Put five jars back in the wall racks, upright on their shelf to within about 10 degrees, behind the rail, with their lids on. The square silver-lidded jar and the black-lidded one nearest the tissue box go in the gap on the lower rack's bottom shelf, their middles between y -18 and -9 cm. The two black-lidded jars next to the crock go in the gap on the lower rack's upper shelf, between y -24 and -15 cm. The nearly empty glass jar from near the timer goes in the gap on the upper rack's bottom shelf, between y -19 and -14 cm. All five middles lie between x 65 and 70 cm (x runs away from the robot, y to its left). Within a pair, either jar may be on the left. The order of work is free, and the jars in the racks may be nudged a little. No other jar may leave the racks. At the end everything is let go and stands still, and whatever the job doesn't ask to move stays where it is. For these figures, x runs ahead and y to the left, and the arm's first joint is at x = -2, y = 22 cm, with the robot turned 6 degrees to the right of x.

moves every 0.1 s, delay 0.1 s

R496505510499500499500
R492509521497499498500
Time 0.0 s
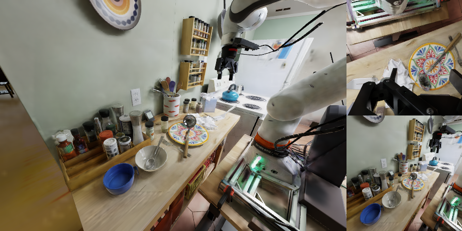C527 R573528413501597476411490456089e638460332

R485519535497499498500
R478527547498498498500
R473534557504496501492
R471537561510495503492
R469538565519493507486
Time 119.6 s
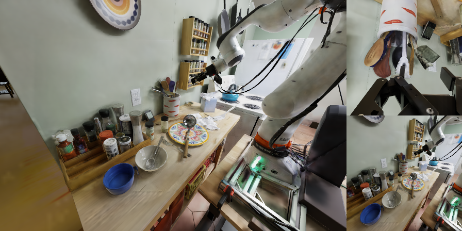C527 R532541460420559507493502400065e618453354

R461542445500484469500
R460542446502486471500
R458544448502491475500
R457546448502494479500
R456546451501499486500
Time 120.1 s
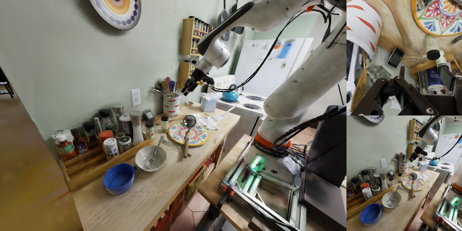C527 R517557434447584491517501402065e613453353

R455545455500502492500
R459540464499504496500
R462536471498505498500
R469528482499505500500
R474522489499504500500
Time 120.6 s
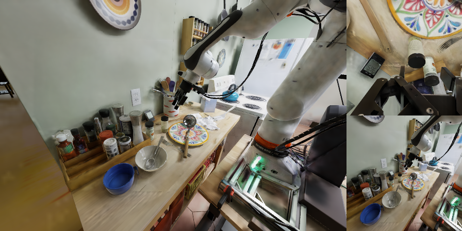C527 R503573416456589491521500402065e606453357

R481513497499504501500
R485505501499505501500
R487500504499505501500
R487498504498504502500
R488497504498504502500
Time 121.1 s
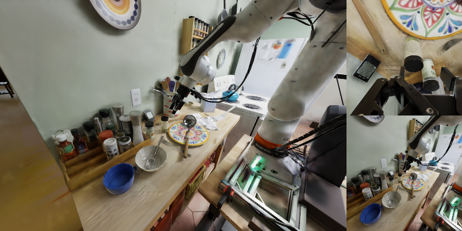C527 R501578413457590492521501402065e603454360

R488497504498504502500
R488498503499503501500
R491499502
R494500501
R497501501
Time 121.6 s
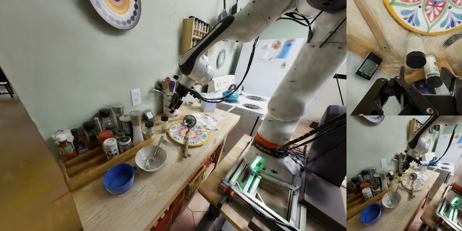C527 R498577414455589492518500402065e602454361

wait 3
R502499500
R502499500
R502499500
R502499500
R502499500
R502499500
R502499500
R502499500
R502499500
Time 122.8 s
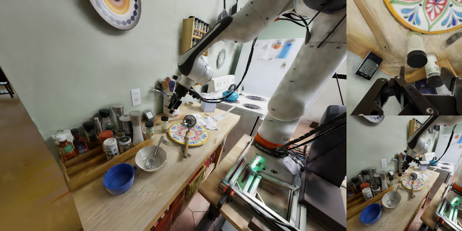C527 R497577414455589492517500402065e601454362

R502499500
R502499500
R502499500
hold
R502500500
R502501499
R502501499
R502501499
hold
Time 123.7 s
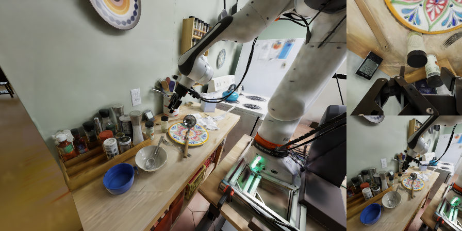C527 R498577414455589492517500402065e601454362

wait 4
R491510501
R482520501499500501500
R478529500
R475535499
R474535498
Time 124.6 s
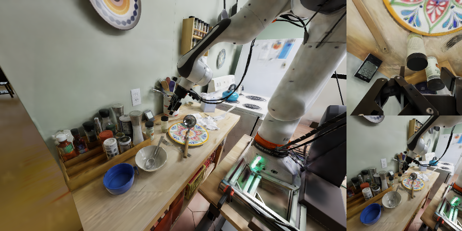C527 R497581414456589493517500401065e599455363

R475532499
R480527500
R485523501500499502500
R488516501
R489510501
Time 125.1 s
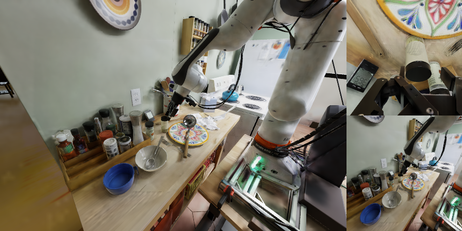C527 R494590413457590492516499401065e592457370

R489506501
R489505501
R489505501
R489505501
R491505501
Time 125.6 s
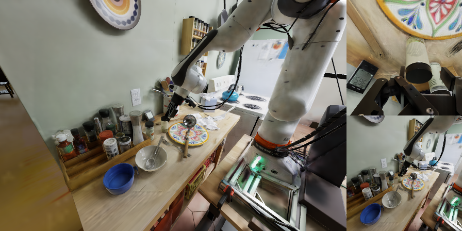C527 R493591412456590492516500401065e591458371

R493505501
R496503501
R498501501
hold
R501498500
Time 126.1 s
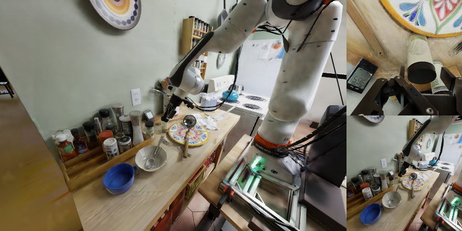C527 R491592413455589492517500402065e589459373

R502498500
R502499500
R502499500
R502499500
R502499500
R502499500
R502499500
R502499500
R502499500
R502499500
R502499500
R502499500
R502499500
R502499499
R502499499
R502500499
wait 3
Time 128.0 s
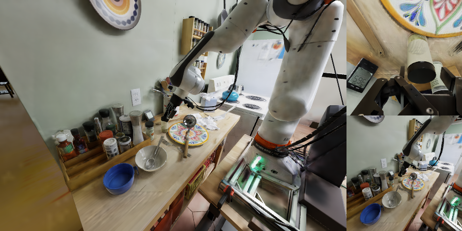C527 R491592413455589492517500402065e589459373

hold
hold
R500500500500500500460
R500500500500500500460
R500500500500500500460
R500500500500500500460
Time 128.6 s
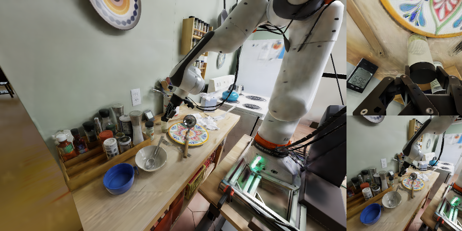C527 R491592413455589492517500402049e590459372

R500500500500500500460
R500500500500500500460
R500500500500500500460
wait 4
R505489499
R509478498499500499490
R509457501500502499490
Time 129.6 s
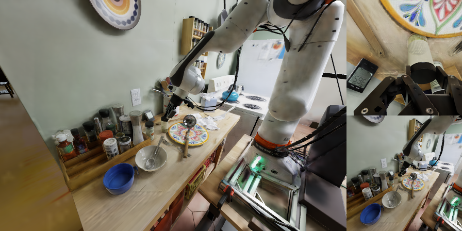C527 R491591413455589492517500402047e591458371

R508439504500504498490
R511425510500510498490
R516418515500516498490
R525418523499522498490
R531421528499525498490
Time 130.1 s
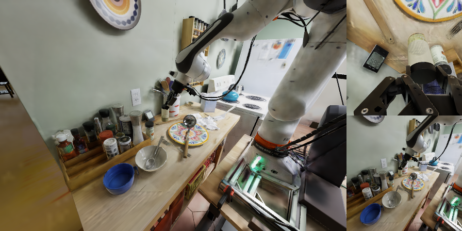C527 R492569417454589497508501400047e602454360

R537426534499527498490
R541429538499528497490
R545434542499528497490
R547436546498528497490
R548439550498528498490
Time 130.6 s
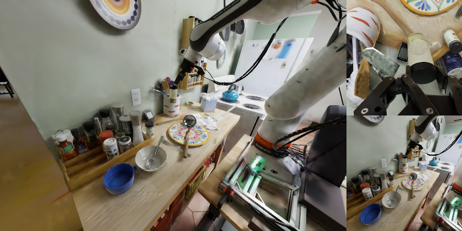C527 R505542430454588512475500403047e615454344

R550441553498529498490
R550444556498528497490
R550447558498527497490
R548448562498522497490
R546450565498517497490
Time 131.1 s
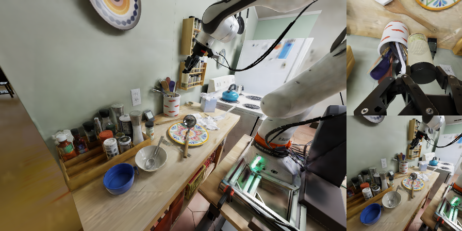C527 R523521449460588525445498417047e618456336

R545450568498511496490
R543450572498506496490
R542450573497503495490
R543451573497501494490
R543450571501501498490
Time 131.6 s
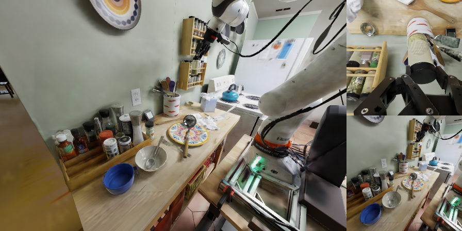C527 R541501469463588529436498424047e616454342

R542450570504501501490
R539449570511501509490
R535448569516500516490
R527443577521500523490
R523440584524500525490
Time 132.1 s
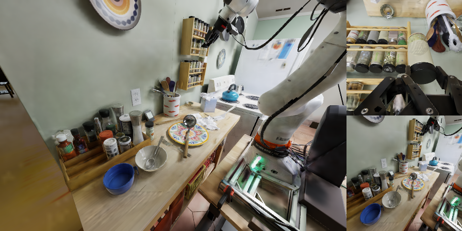C527 R556480491453579540435499424047e616453352

R517440586524500525490
R512441587524500524490
R507449577519500518490
R505456568514500513490
R504468550508501506490
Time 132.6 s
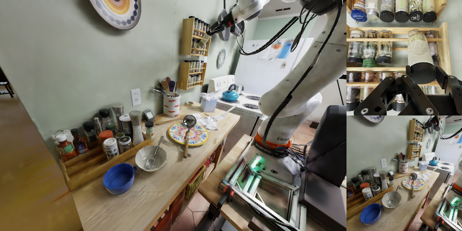C527 R565458515431545557435499424047e617453361

R504477536505501502490
R501488525
R498495518
R497500515
R497503513
